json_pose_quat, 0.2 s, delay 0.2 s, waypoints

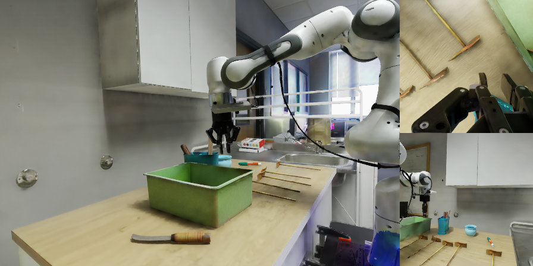R 518 17 166, -4 -5 -100, 65 75 -7, 25. Camera 75 786 292, 59 -81 -6, -81 -59 -4
{"arm": {"position": [0.518, 0.017, 0.166], "rotation": [0.010, -0.349, -0.936, 0.032], "gripper": 0.025}}

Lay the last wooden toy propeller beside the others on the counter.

{"arm": {"position": [0.544, 0.076, 0.168], "rotation": [0.006, -0.396, -0.918, 0.027]}}
